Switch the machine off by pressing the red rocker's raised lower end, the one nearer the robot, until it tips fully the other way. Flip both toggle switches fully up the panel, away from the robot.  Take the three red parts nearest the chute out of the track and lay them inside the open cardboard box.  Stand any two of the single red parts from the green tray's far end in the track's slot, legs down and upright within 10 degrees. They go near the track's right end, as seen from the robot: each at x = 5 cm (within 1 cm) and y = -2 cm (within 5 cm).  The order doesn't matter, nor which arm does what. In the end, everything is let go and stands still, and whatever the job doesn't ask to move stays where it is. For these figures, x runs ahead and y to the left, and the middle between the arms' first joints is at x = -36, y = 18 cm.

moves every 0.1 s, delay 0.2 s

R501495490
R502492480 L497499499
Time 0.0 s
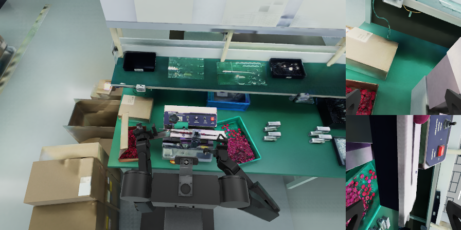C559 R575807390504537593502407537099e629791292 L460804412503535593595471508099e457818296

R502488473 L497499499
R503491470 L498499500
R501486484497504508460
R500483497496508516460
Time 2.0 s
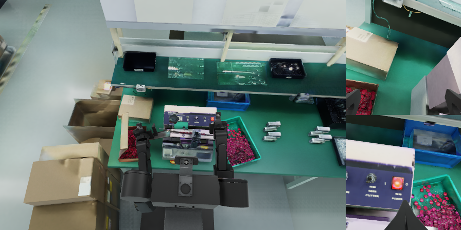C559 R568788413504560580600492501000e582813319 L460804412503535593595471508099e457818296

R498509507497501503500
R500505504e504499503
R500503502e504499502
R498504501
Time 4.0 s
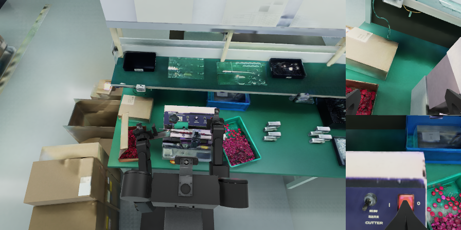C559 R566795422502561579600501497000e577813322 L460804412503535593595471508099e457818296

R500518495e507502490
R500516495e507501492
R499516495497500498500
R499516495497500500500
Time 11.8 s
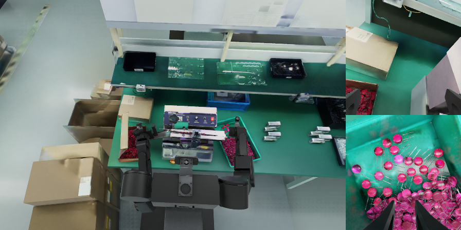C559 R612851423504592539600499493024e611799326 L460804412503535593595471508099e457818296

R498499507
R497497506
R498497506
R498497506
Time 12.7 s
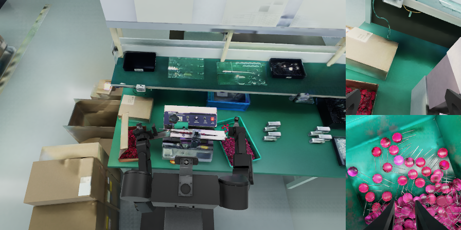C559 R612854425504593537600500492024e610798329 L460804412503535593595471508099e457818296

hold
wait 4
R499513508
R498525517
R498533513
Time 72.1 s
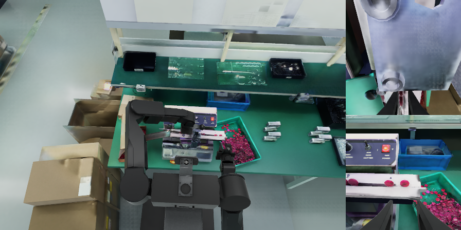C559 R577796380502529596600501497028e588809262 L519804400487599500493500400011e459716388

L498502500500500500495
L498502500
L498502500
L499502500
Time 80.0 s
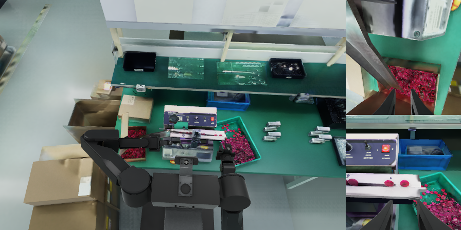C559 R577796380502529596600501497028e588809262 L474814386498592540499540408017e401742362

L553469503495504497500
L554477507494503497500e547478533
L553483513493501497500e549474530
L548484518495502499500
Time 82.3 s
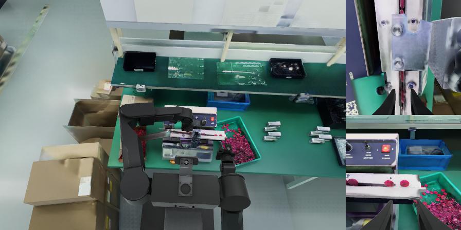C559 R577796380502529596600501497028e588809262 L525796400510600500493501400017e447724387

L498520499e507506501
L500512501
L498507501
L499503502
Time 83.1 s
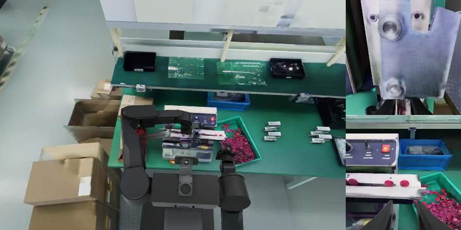C559 R577796380502529596600501497028e588809262 L524806399508600498493499400014e449727388

L499501501501500500495
L499500500500500500495
L499500499
hold
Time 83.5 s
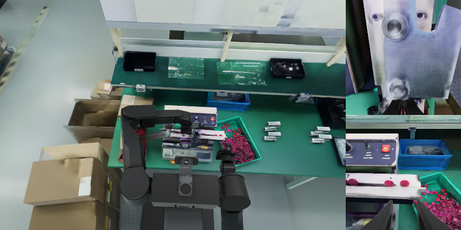C559 R577796380502529596600501497028e588809262 L524806400508600499493499400004e449727388

hold
hold
L499500500500500500507
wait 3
L500494500
L500488500
L502483499
L501480501
L501480500
L501479500
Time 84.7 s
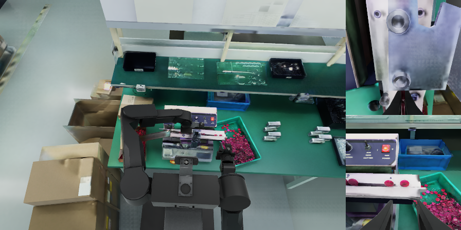C559 R577796380502529596600501497028e588809262 L523804400507600498494498400004e449726388

L501479500e498481498
L501479499e499479498
L496479484510500501500
L493484466517499501500
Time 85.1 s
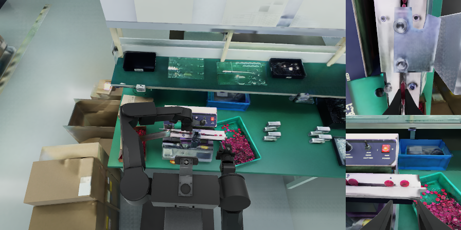C559 R577796380502529596600501497028e588809262 L524798400508600497494498400004e448722388

L474495451514505502500
L458504454512505503500
L443511468510501504500
L443513471508501504500
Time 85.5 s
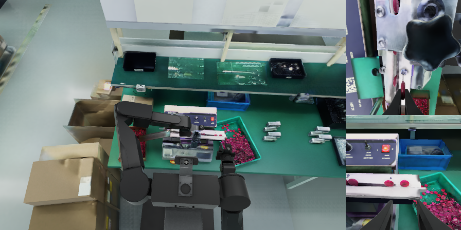C559 R577796380502529596600501497028e588809262 L521792394507598518497518402004e444715386

L446518476508500503500
L448524477507501502500
L450534480505500502500
L453541483505500501500e455543473
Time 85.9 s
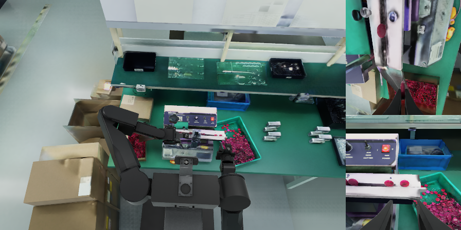C559 R577796380502529596600501497028e588809262 L498796389502593537498537407004e427716381

L457544488505500500500e455549468
L454549488503496499500
L457543498508498501500
L455544501508498502500e470533465
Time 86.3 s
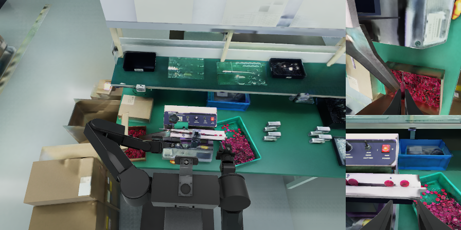C559 R577796380502529596600501497028e588809262 L477813384503587548496549413004e409732370

L453549498506497502500e470537459
L447551498505494501500
L453547509506496502500
L457546516506497503500e492524479
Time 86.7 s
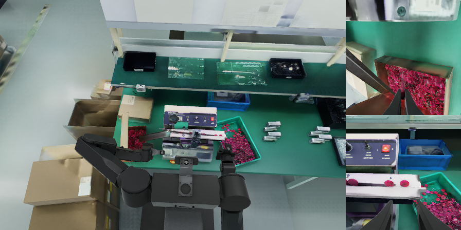C559 R577796380502529596600501497028e588809262 L462831383505581558496558419004e398746357

L461548517503498503500e496526483
L461550513499496502500
L468536520501497503500
L478529519502498503500
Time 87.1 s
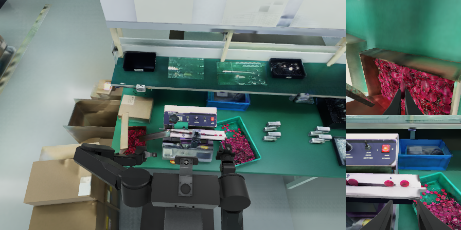C559 R577796380502529596600501497028e588809262 L452846387506577563498563423004e395754350

L493522512
L495519505e505514498
L496509504500499500515e501508496
L497503503500499500515
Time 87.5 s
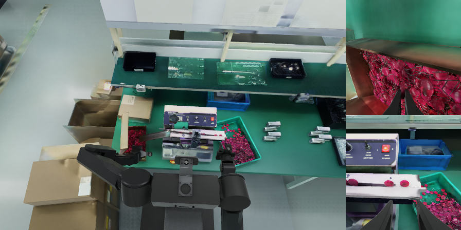C559 R577796380502529596600501497028e588809262 L442859393502577564497564423004e397759351

L501500503500500500510
L501499504
L501498504
L501498504
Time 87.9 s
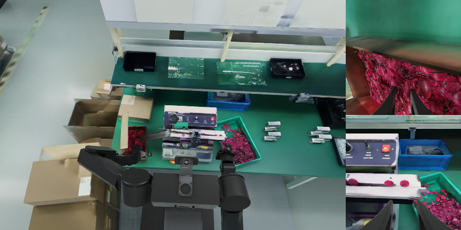C559 R577796380502529596600501497028e588809262 L441861393502578563497563422017e397761350

L501499503
hold
hold
hold
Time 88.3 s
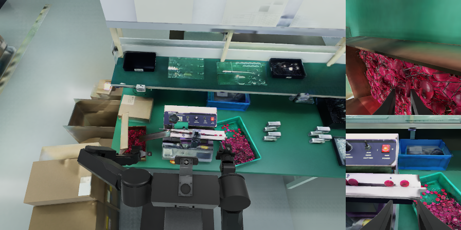C559 R577796380502529596600501497028e588809262 L441861394502577563498563423017e397761350

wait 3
L507485496501497497500
L514470491501494494500
L526455484501493489500
L527447483502492487500
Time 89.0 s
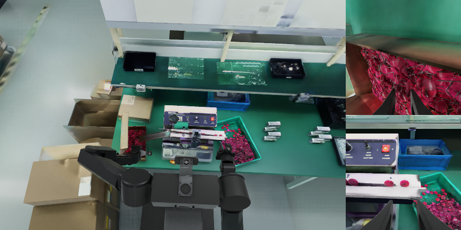C559 R577796380502529596600501497028e588809262 L440860394499577564498564423017e397761350

L532445486503489482515
L537447486502486479515
L539455486502485478508
L539463484502484477500e500517489
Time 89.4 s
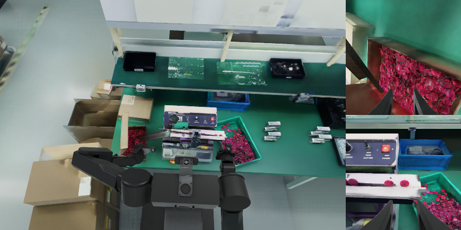C559 R577796380502529596600501497028e588809262 L450840390502574567525565428027e392756345

L536473484500484478500e505525491
L540474487500484476500
L539472491502484476500
L538472491502484477500
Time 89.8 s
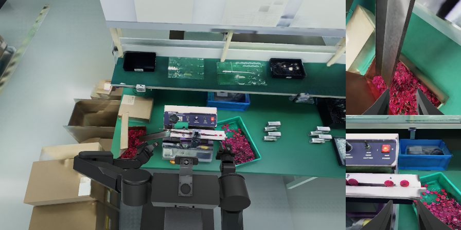C559 R577796380502529596600501497028e588809262 L461826387504570571561555443031e393762343

L536475489501484477500
L538473491502485477500
L538472493502484477500
L540473494502484477500
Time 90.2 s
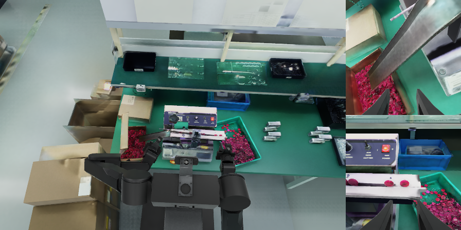C559 R577796380502529596600501497028e588809262 L472817386504567574585536462031e400772344

L547475502504487480500e552553492
L551482509503488483500e563562477
L548492517502490488500
L548497524502496495500
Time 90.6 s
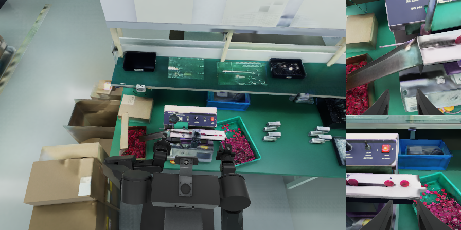C559 R577796380502529596600501497028e588809262 L491803385507560580599507486031e420790346

L536494528505498501500e545517502
L531495524505499501500e540517493
L522503511
L513507505
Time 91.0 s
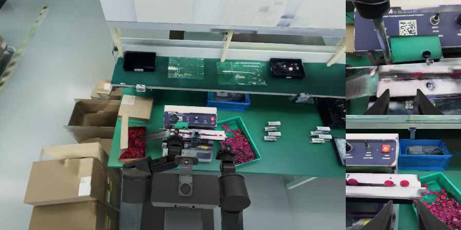C559 R577796380502529596600501497028e588809262 L507799393507555583600501491031e440802344

L503503503e508507491
L501503501e504507489
L500504497
L500503497
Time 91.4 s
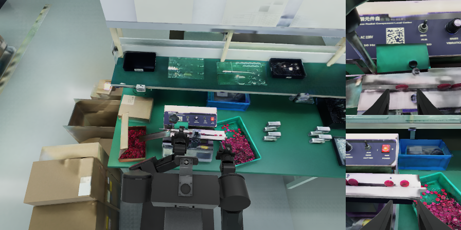C559 R577796380502529596600501497028e588809262 L514799397506554584600500493031e448806342

L500502498
L501502498
L500502498
L500501498
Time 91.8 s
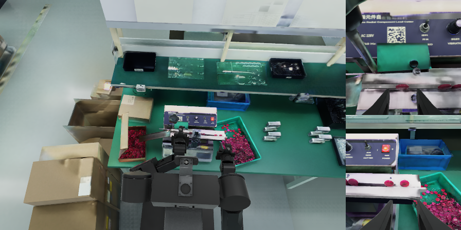C559 R577796380502529596600501497028e588809262 L514799397506555584600499493031e449807340

L499501499
hold
hold
hold
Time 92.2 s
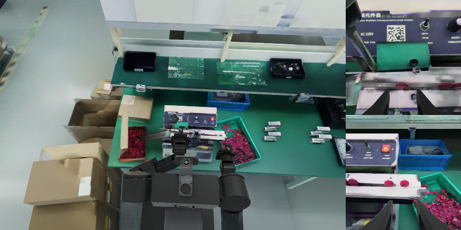C559 R577796380502529596600501497028e588809262 L514799397506555583600499493031e449807340

L500508506
L499516512
L496517513e498503494
L495514511501499503500e499503493
L496511506
L497507505
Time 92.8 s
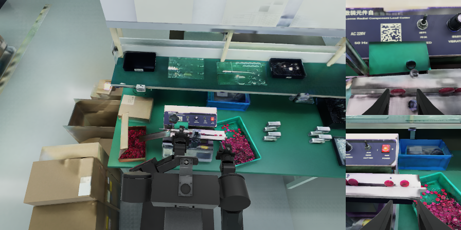C559 R577796380502529596600501497028e588809262 L515804400508554584600499491031e449807339

L498502504
L498501503
L498500503500499501495
L498500503500499501495
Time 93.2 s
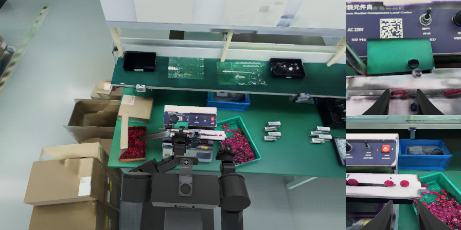C559 R577796380502529596600501497028e588809262 L515806401508554584600499491031e448808338

L498500503500499501494
L498500502500499501494
L498501502500499501494
L500501501500500500494
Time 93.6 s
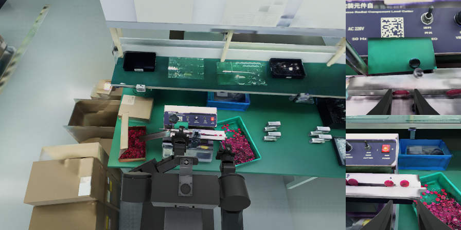C559 R577796380502529596600501497028e588809262 L515806401507555583600499492024e448808338

L500501500500500500494
L500501500500500500494
L500500500500500500495
L500500500500500500495
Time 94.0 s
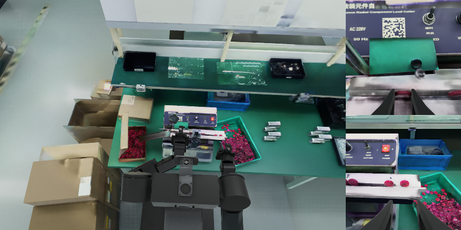C559 R577796380502529596600501497028e588809262 L514806401507555583600500492019e448808338

L500501500500500500507
hold
hold
hold
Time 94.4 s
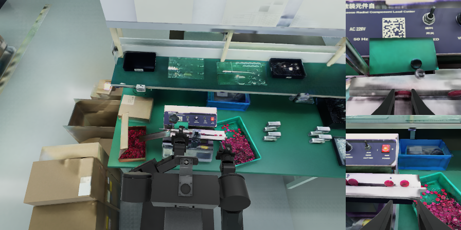C559 R577796380502529596600501497028e588809262 L514806401507555583600500492019e448808338

L500496500
L500492500
L500486500
L501480500
L502472500e510503499
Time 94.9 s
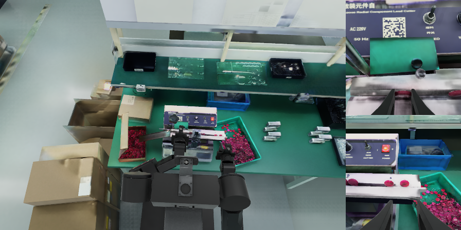C559 R577796380502529596600501497028e588809262 L514806401506556582600501492019e449808338

L503467501503501497500e513504497
L498470483502500495500
L491479466500500496500
L482492456498500496500e496519451
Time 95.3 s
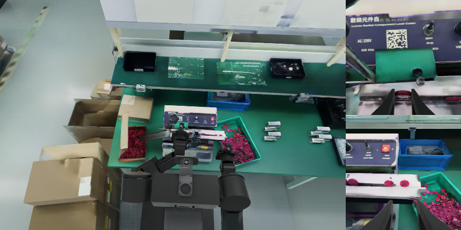C559 R577796380502529596600501497028e588809262 L513799401504557582600503493019e451808337

L469499455498499497500e490520438
L456510465496494495500
L450512481498493497500
L445514491498492500500e467499459
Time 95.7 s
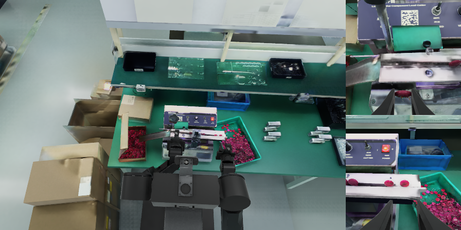C559 R577796380502529596600501497029e588809262 L505800386504561579600501495019e448814322

L447517489497493500500e472498454
L452525484495491496500
L449523490497491499500
L450525496497490500500
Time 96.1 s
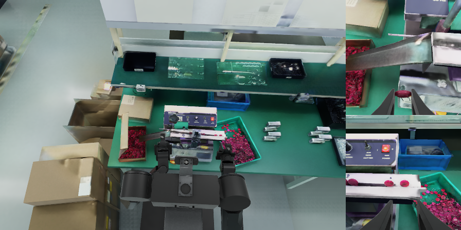C559 R577796380502529596600501497029e588809262 L485809383496565576600500505019e436813306

L454530498496490500500e481491476
L458539497494490500500e488494476
L457541497495488500500
L458541501495490501500
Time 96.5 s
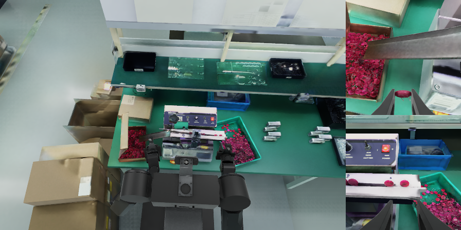C559 R577796380502529596600501497029e588809262 L468821383489569572598497518019e425810298

L458541503495491501500
L461543507497493501500
L463544510498495502500
L468543510497497501500
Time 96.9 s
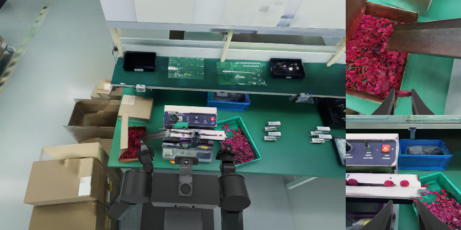C559 R577796380502529596600501497029e588809262 L453837385481572566595497531019e422808293

L472538511498498501500
L479529510
L485523511
L492515510
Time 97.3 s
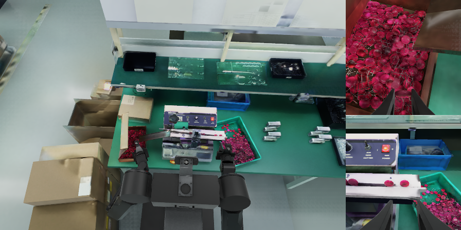C559 R577796380502529596600501497029e588809262 L443855389478574564594499533019e422808292

L495511507
L501504505500500499514
L503502502500500499512
L505499502501500498507
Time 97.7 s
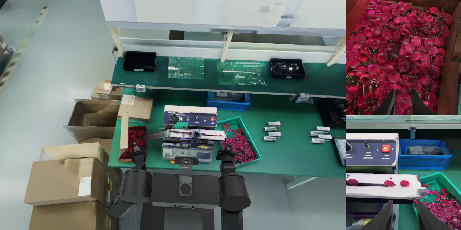C559 R577796380502529596600501497029e588809262 L438861392476573564594501534021e422808294

L506497502
L505497502
L504496502
L503496502
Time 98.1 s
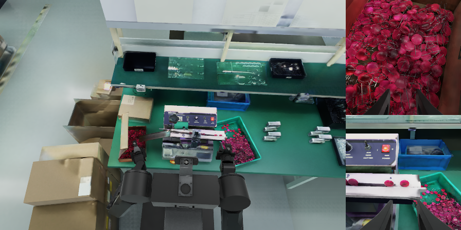C559 R577796380502529596600501497029e588809262 L438862392476574563594501534030e422808294

L502497502
L501498501
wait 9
L504487495
L507474491
L513459487
L515458480
L521460475501503501500
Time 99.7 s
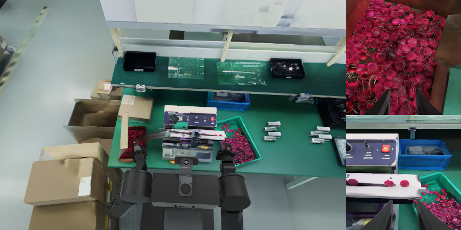C559 R577796380502529596600501497029e588809262 L440855390477574563593499536030e422808293

L525462474501503501500
L527465474
L527467474
L523473478
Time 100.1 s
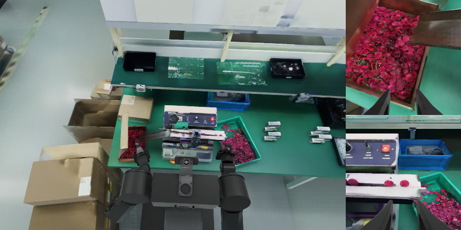C559 R577796380502529596600501497029e588809262 L448840381476574563593500536030e421807289

L521479482e511504489
L515487487e511504491
L511494490
L503497495
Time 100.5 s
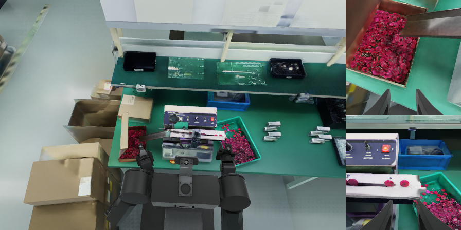C559 R577796380502529596600501497029e588809262 L455829373476573564594500535030e423808286

L501499497
L501501497
L501501497
L501501497
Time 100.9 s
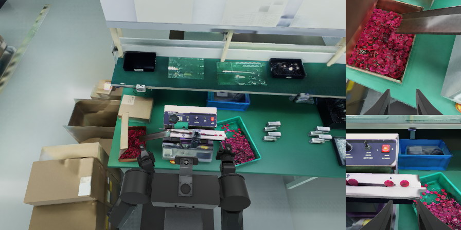C559 R577796380502529596600501497029e588809262 L456828372477574564594499534030e424808285

L500501498
hold
hold
hold
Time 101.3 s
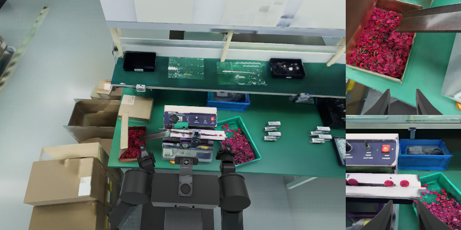C559 R577796380502529596600501497029e588809262 L457828371477574564594499534030e424808284

hold
hold
hold
hold
